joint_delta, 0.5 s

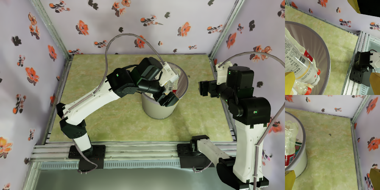R joints 6 54 96 -80 10 -7, 196 -315 405, 80 -9 -60, 3 -98 19, 93. L joints -67 100 120 -59 8 -5, 173 -124 381, 20 -76 -62, -92 -36 16, 93. Camera -180 -1 942, 51 -1 -86, -2 -100 0

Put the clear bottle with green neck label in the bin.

R500500500500500500501 L481504537452471543501
